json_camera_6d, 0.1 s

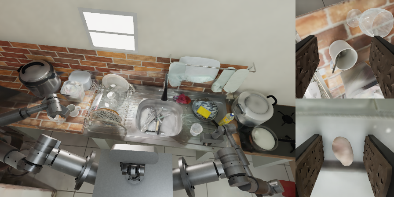R 467 356 1335, -2 52 85, 100 7 -2, 34. L -582 99 1103, -33 35 87, -85 -51 -12, 43. Camera 1328, 3 -51 -86
{"right": {"position": [0.467, 0.356, 1.335], "rotation": [0.067, -0.852, 0.519, 0.998, 0.067, -0.019], "gripper": 0.034}, "left": {"position": [-0.582, 0.099, 1.103], "rotation": [-0.401, 0.786, -0.470, -0.854, -0.507, -0.118], "gripper": 0.043}}

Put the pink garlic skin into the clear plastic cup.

{"right": {"position": [0.467, 0.356, 1.335], "rotation": [0.065, -0.853, 0.517, 0.998, 0.065, -0.020], "gripper": 0.029}, "left": {"position": [-0.582, 0.099, 1.103], "rotation": [-0.401, 0.786, -0.470, -0.854, -0.506, -0.118], "gripper": 0.044}}
